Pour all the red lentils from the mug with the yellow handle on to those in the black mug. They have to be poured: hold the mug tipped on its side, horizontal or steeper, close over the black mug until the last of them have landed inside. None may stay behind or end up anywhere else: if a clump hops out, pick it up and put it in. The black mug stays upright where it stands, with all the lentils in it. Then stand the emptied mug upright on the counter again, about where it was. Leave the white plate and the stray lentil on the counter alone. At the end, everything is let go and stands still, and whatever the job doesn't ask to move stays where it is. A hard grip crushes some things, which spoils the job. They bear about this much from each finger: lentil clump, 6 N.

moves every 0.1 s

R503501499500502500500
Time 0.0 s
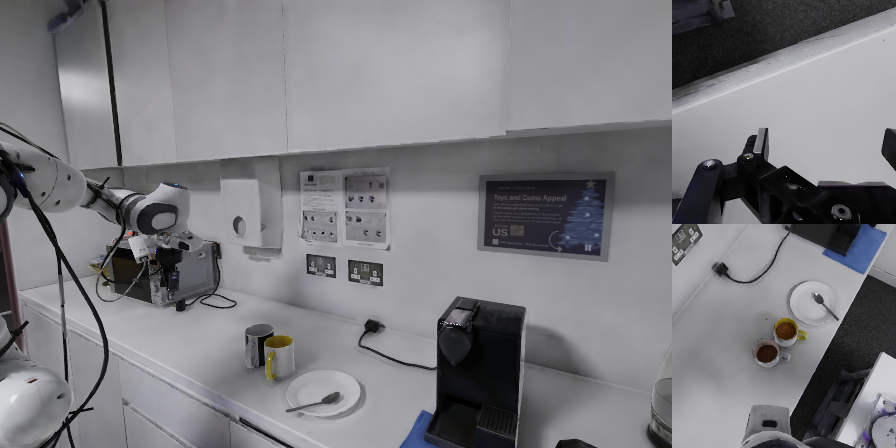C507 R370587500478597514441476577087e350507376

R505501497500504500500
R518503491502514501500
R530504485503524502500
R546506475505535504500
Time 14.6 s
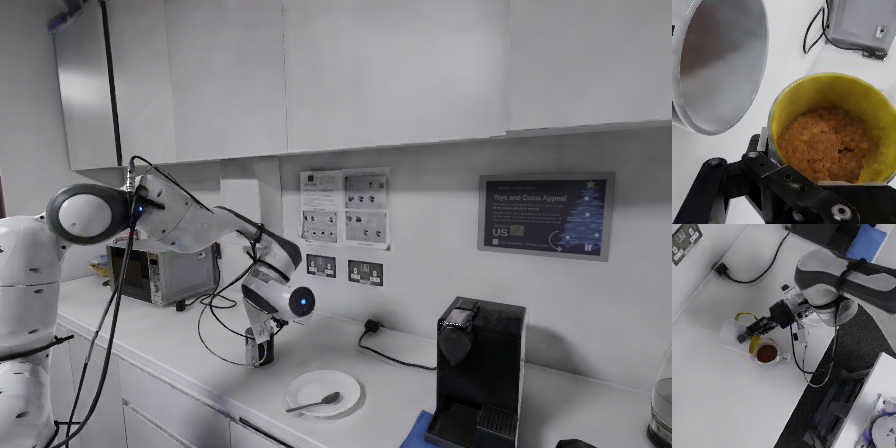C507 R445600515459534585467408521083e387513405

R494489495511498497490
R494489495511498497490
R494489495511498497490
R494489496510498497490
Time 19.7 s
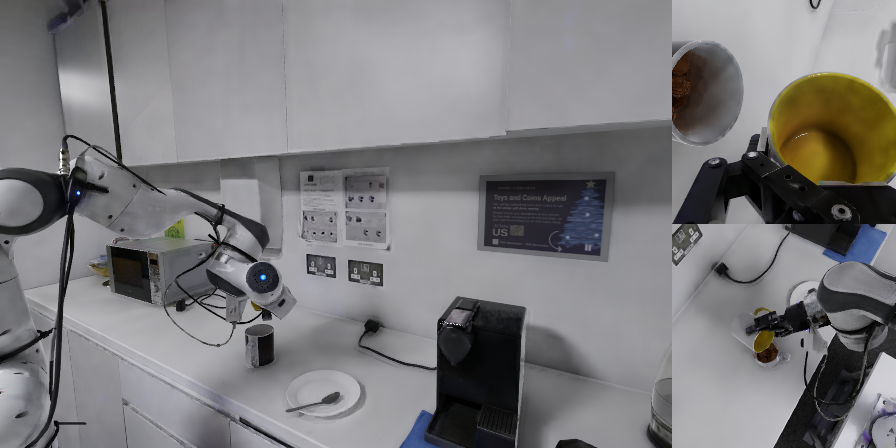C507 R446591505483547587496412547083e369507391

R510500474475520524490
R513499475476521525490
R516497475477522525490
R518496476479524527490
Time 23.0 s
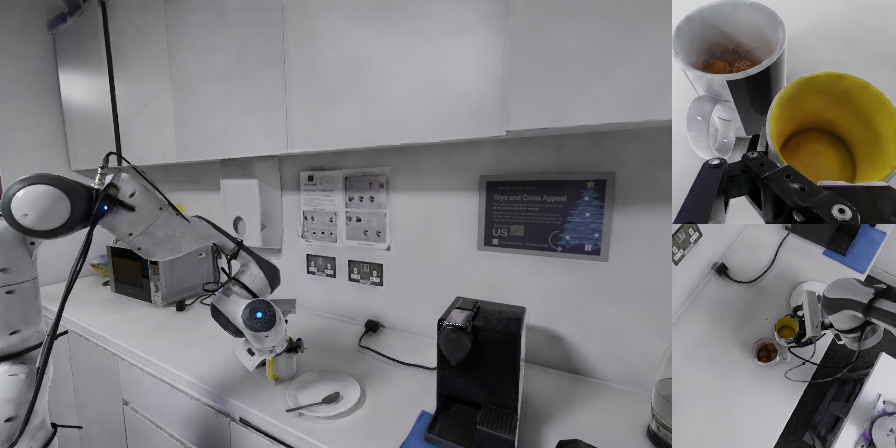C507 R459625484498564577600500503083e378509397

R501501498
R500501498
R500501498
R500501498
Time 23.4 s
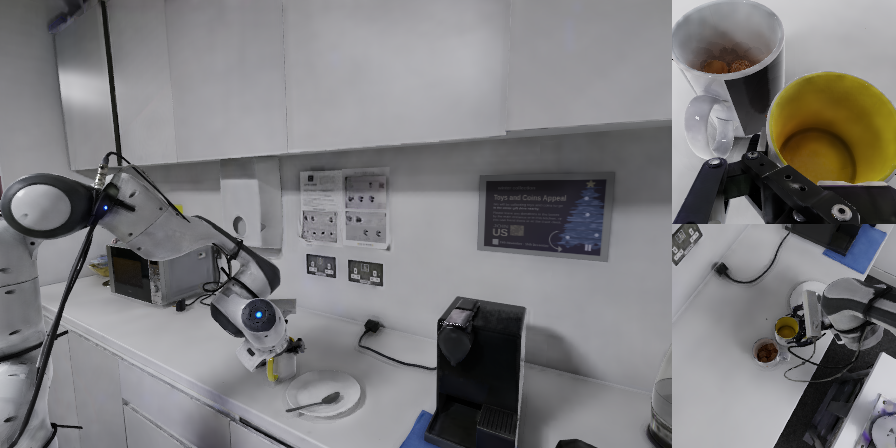C507 R459625483498564577600500502083e378509397

R500501498
hold
hold
hold
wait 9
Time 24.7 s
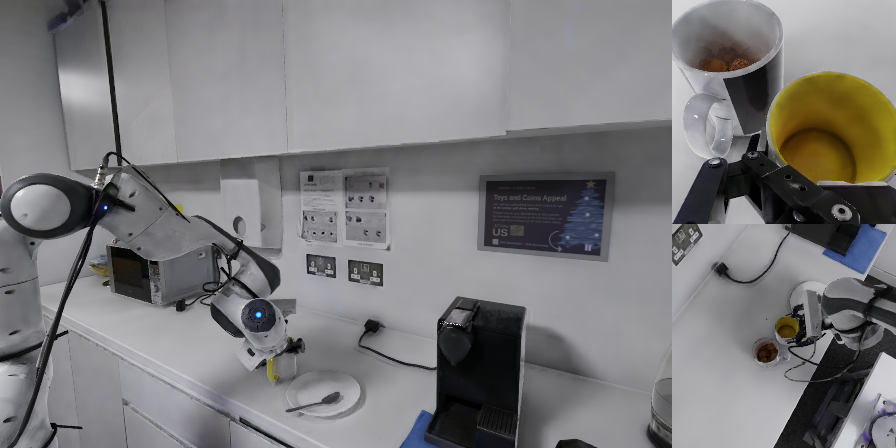C507 R460625483498564577600500502083e378509396

R499501499500500501514
hold
R498499498
R498497497
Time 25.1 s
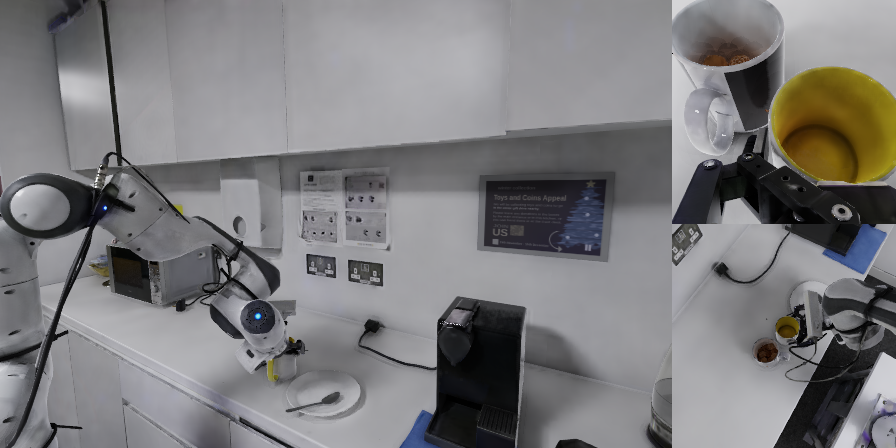C507 R459626482498565576600500502087e378509396

R499491494
R498484490
R498479484
R497475479
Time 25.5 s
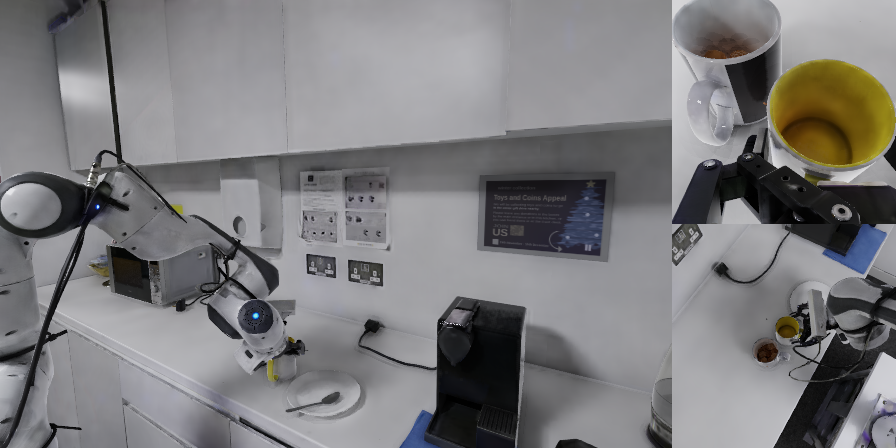C507 R460624479500565576600499502087e376508394

R496466471
R495458465
R495452463
R494449464
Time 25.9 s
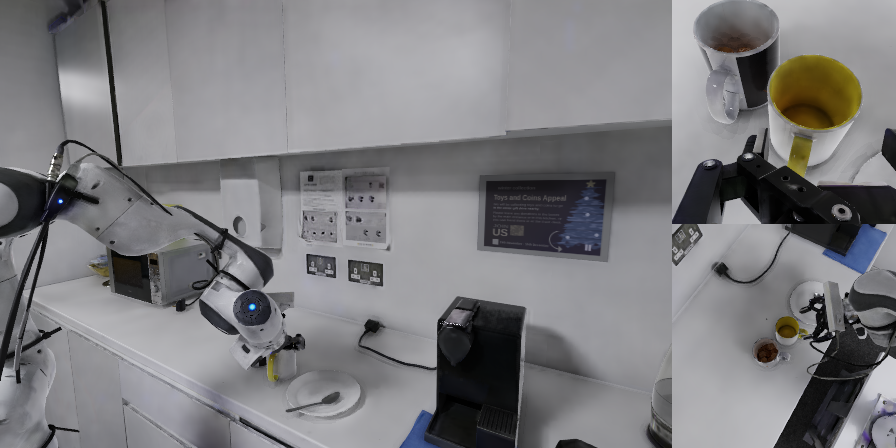C507 R461614469500564576600498502087e369506388

R493458473
R492469482
R492483492500500503500
R493492498499499504500
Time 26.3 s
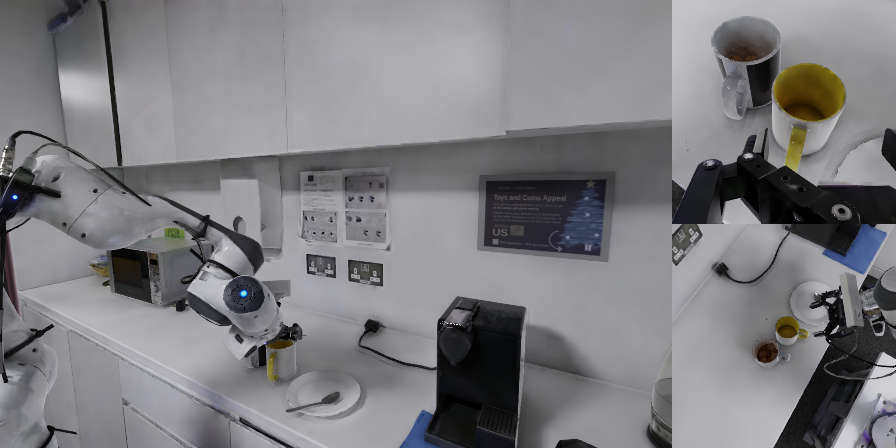C507 R460606463501563577600497502087e361506383

R495496500499499504500
R497497501499499504500
R498496501499500504500
R498496501499500504500
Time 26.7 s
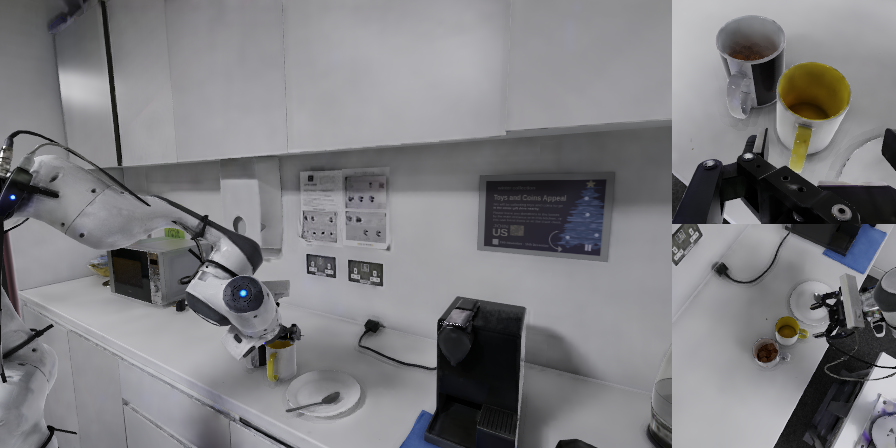C507 R459606463499564577600498502087e361506382

R499496501
R501495502
R502496502
R502497502
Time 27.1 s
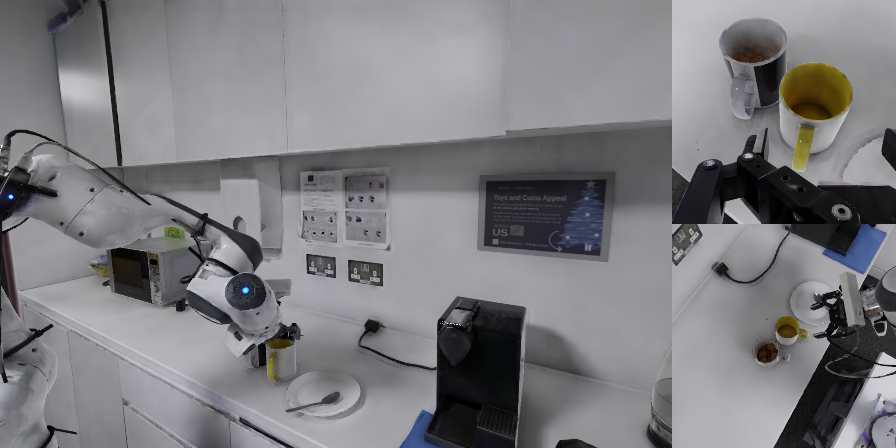C507 R459605462498564577600501502087e360506382

R501499502
hold
R500501502
hold
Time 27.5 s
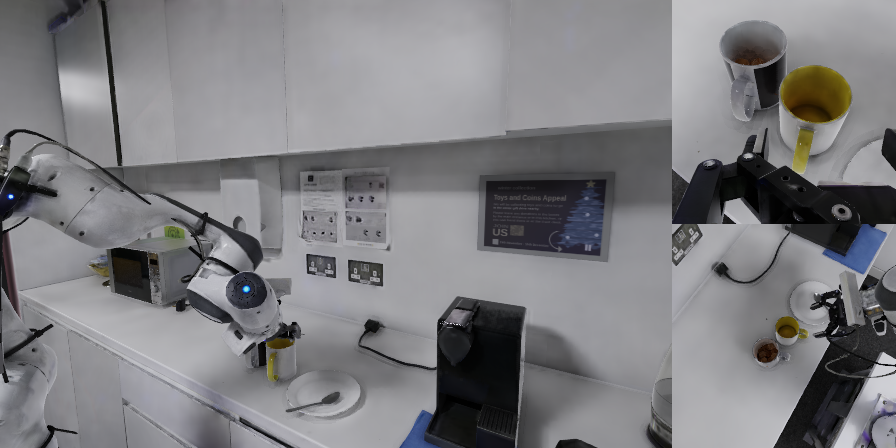C507 R459604463498564577600501502087e360506382

hold
hold
hold
hold
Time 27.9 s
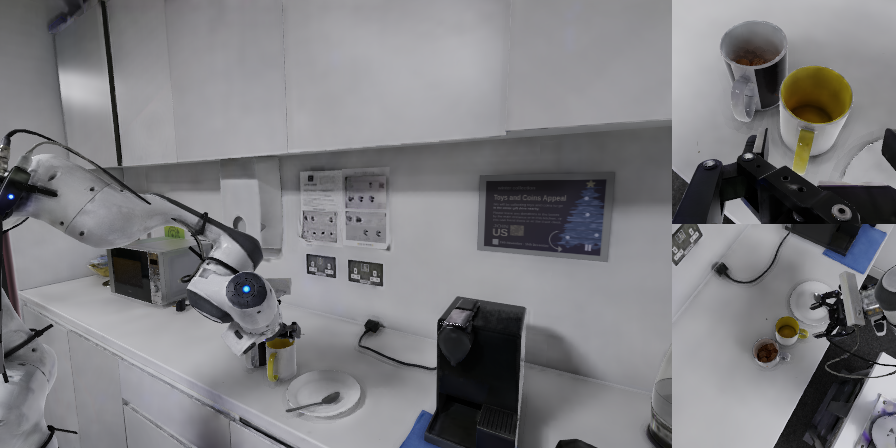C507 R459604463498564577600501503087e361506382

hold
hold
hold
hold
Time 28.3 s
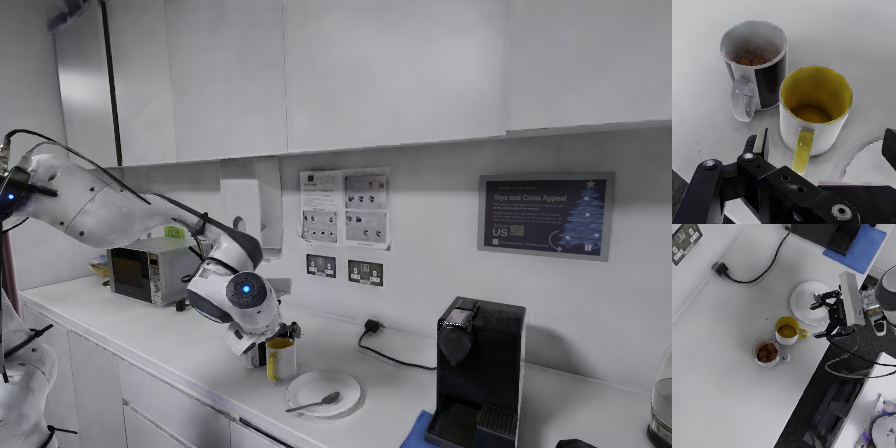C507 R459604463498564577600501503087e361506382

hold
hold
hold
hold
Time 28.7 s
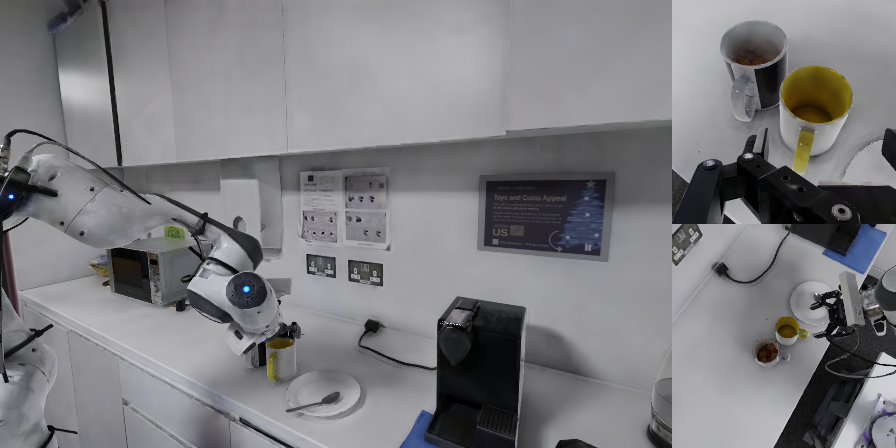C507 R459605463498564577600501503087e361506382

done
